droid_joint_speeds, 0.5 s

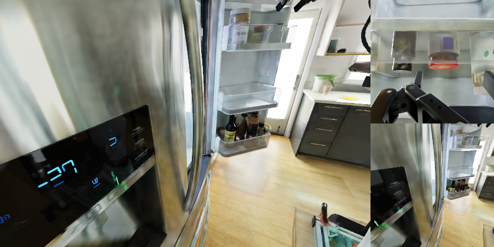R joints -19 -26 -12 -83 -11 115 5, 392 -314 739, 65 -53 -55, 63 78 -1, 79. Camera 322 455 607, 52 -74 -43, -82 -57 -3

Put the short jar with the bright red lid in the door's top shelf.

[0.01, 0.00, 0.00, 0.00, -0.01, 0.00, 0.00, 0.10]
